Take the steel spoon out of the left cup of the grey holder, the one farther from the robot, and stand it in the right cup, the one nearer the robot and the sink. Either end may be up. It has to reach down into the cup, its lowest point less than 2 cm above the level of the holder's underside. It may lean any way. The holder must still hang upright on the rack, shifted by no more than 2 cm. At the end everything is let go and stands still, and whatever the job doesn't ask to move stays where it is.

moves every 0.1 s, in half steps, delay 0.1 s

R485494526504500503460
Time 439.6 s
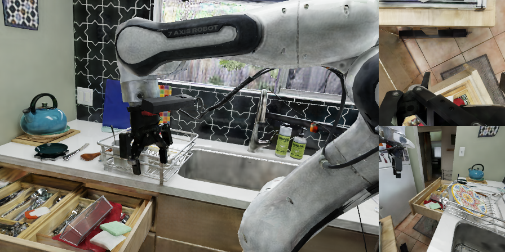C515 R487568383521597486439502421087e580496343

R468488551506502503460
R465486559508502503460
R458482574508502503470
R453480583509502504480
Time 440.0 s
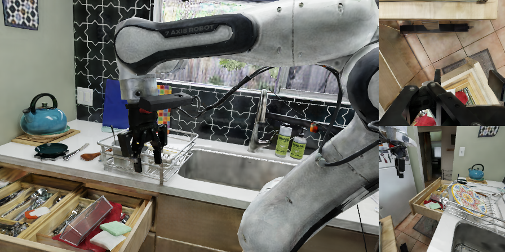C515 R484567388519597488438503422059e578495344

R447478592509500504490
R456480575508500503500
R456480577508500503500
R453480581508500503500
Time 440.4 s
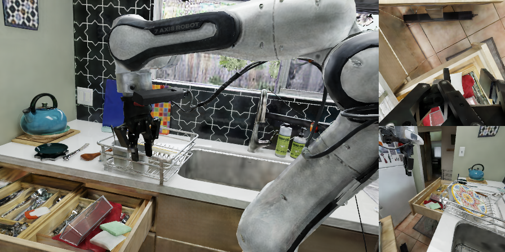C515 R478565399516598493437505423044e572493347

R449478590509500504500
R458482576508498503500
R455482579508498503500
R453482583509500504500
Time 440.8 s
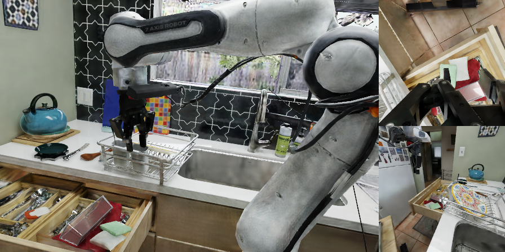C515 R471563409513599497436506424044e566492352

R449480590509500504500
R458484576508500503500
R457484580508500503500
R455484583509500504500
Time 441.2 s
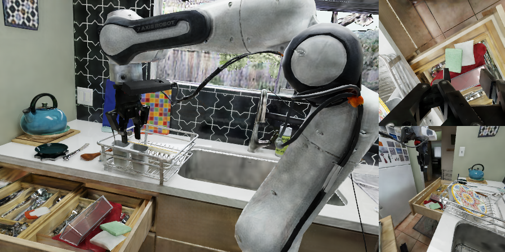C515 R465561419511599501435508425044e560491356

R449482590509500504500
R458486578508498503500
R455486579508498503500
R452488585509498504500
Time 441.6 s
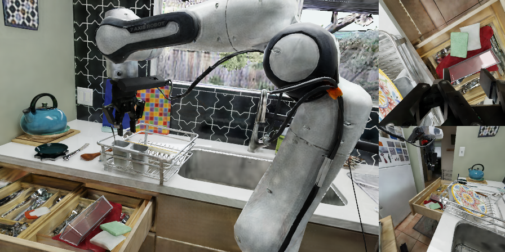C515 R459559430508600505434509426044e554491361

R449486592511500504500
R458488578508500501500
R455490581508500501500
R452490585509500504500
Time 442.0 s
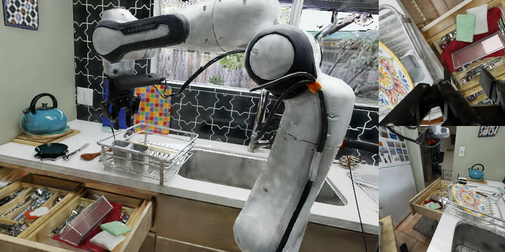C515 R452558440505599510433511427044e548492366

R447490594511500504500
R457492580509500504500
R455494581508500503500
R452494585509500504500
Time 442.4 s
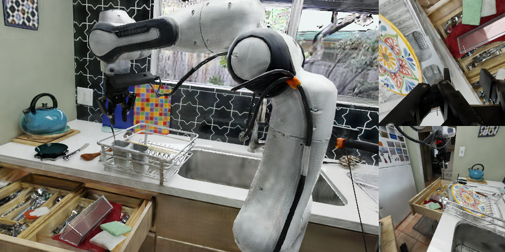C515 R446557451503599514432512428044e542494372

R449494590509500504500
R457496580510500502500
R460498574508500501500
R464498567508498501500
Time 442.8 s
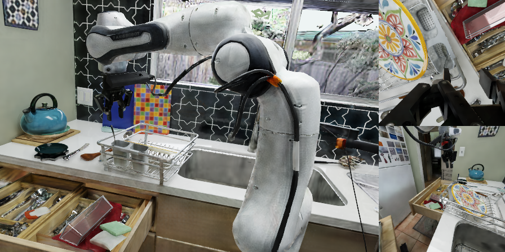C515 R440557461500598518431513429044e536496377

R467498559506498501500
R472498554506498501500
R477498547
R482498542506498501500
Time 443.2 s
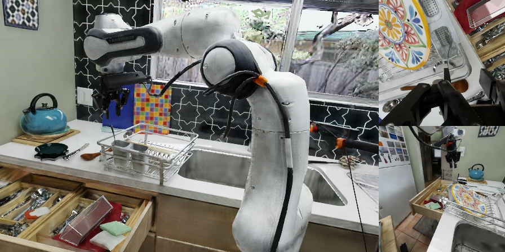C515 R435557467499598520430514430044e532498381

R485498536
R488498534
R488498532
R488498532504498501500
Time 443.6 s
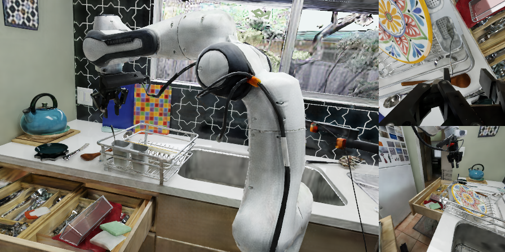C515 R433557471498598522430514430044e530500383

R491500529
R496500524
R499498518
R499498516
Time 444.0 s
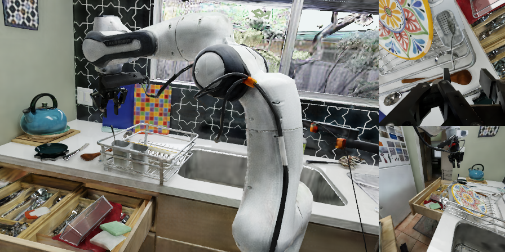C515 R432558473497597522430514430044e529501385

R500498514
R501498514
R500500512
R501500508
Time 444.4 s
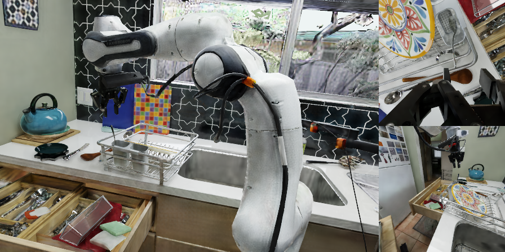C515 R432557474498597523430515430044e529501385

R499500504
hold
hold
hold
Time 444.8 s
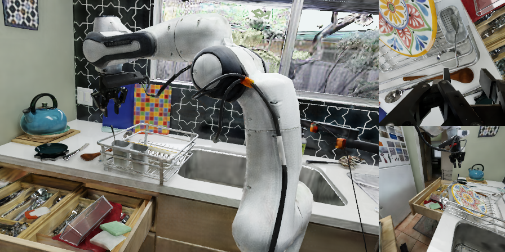C515 R432557475498597523431515430044e528501386

hold
R503528505500502500489
R506554511500504500489
R506552509500504500493
R508562512
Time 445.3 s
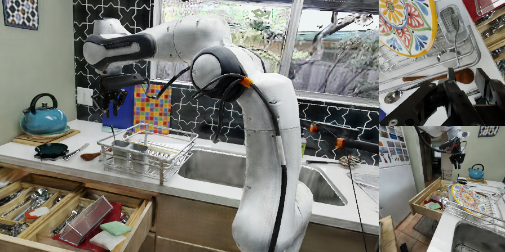C515 R432560476498597523431515430032e528502386

R507558507
R507554505
R508548503
R508538501
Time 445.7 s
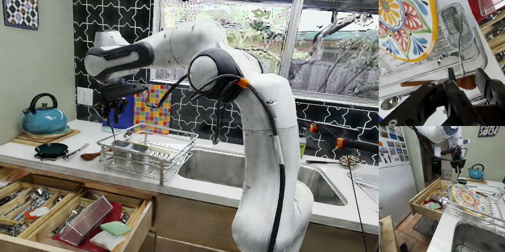C515 R432569478498597523431515430033e527503387

R508530501
R508526499
R508524499
R506524499
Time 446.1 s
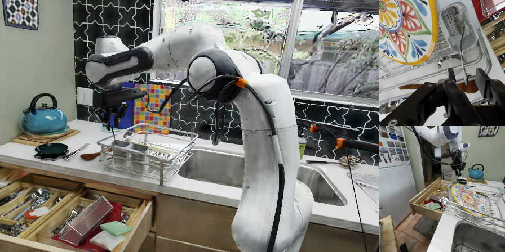C515 R432573479498597523431515430033e526503388

R506524499
R506526499
R506520499
R507514497502506500467
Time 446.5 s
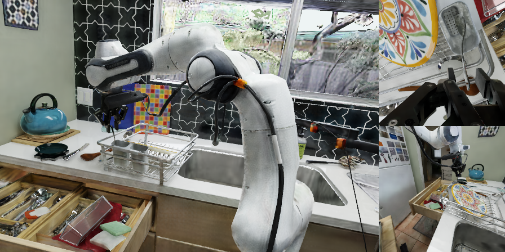C515 R432576480498597523431515430033e526503388

R507508495502506500467
R507506495500506500471
R505506493500506502481
R505506493500506502491
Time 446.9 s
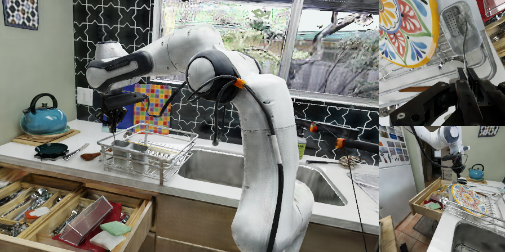C515 R432576480499597524430516430006e526503389

R505504493
R505504493
R505504493
R505504493
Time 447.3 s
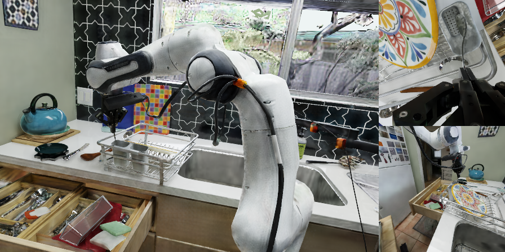C515 R432577480498597524429516431003e526503388

R503504494
R503506494
R503506494
R503506494
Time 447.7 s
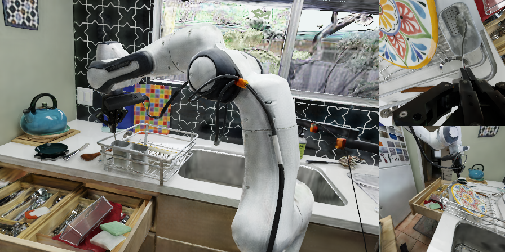C515 R432576480498597524429515432003e527503388

R503506494
R503506494
R503506494
R503506494
R503506494
R503506496
R503506496
R503488496497496495497
R500472498497490493497
R502442490499478492497
R501414482501468492497
R497384471505458493497
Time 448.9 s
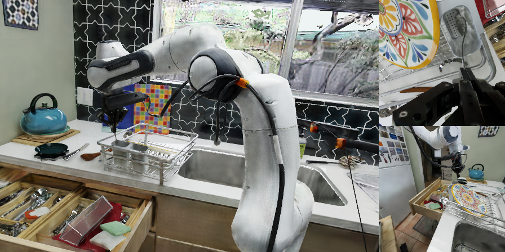C515 R433575479499597524432517429003e527502387

R495366460505452493497
R497362447507450493497
R501364437507448493497
R510384435505452493497
